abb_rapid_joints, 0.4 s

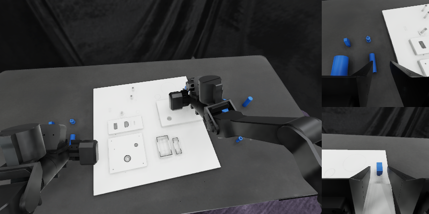R joints 11 119 61 28 7 4, 531 -168 40, 87 4 -50, 5 -100 0, 32. L joints -1 88 40 1 2 6, 383 235 55, 68 -5 -73, -13 -99 -5, 32. Camera 171 22 537, 51 -12 -85, -18 -98 4
T_ROB_R: MoveAbsJ [11.1,119.5,61.3,28.3,7.0,4.2], vmax, fine, tool0;
T_ROB_R: g_MoveTo 31.9;
T_ROB_L: MoveAbsJ [-1.3,88.0,40.4,0.6,1.9,6.3], vmax, fine, tool0;
T_ROB_L: g_MoveTo 31.7;

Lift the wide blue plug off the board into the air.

T_ROB_R: MoveAbsJ [11.2,120.9,60.9,30.1,7.3,4.2], vmax, fine, tool0;
T_ROB_R: g_MoveTo 30.6;
